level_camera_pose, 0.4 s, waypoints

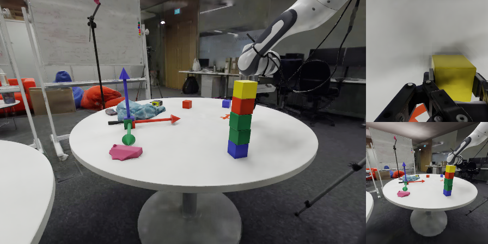R 309 273 879, -1 100 1, -93 0 -37, 51. Camera 308, 0 32 95, 100 0 0
R577568470499600501407500463051

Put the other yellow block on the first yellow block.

R563535449500600500406500466011
